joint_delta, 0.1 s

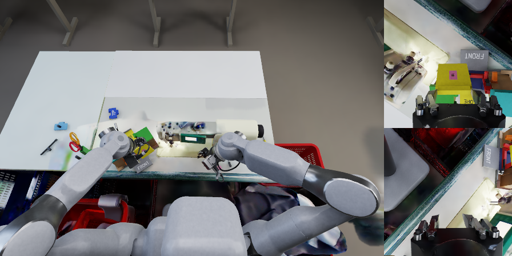R joints -91 -52 71 123 49 -5 -47, 345 -41 208, 9 33 -94, 70 66 29, 45. L joints 62 63 -32 -123 -27 -20 37, 403 262 242, 32 0 -95, -55 81 -19, 65. Camera 59 -20 1171, 43 3 -90, 2 -100 -2

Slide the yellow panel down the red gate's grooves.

R500500500500500500500501 L472575486473538570526459
